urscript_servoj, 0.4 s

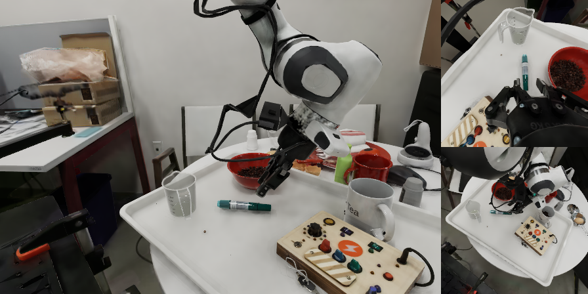R joints 4 55 -16 -91 38 113 23, 566 -1 74, -32 44 -84, 82 57 -2, 48. Camera 166 -343 403, 59 71 -39, 75 -66 -7
servoj([0.0777, 0.9672, -0.2730, -1.5850, 0.6717, 1.9766, 0.3985])
rq_move(115)

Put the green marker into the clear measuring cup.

servoj([0.0712, 0.9737, -0.2690, -1.5747, 0.6780, 1.9715, 0.3804])
rq_move(114)
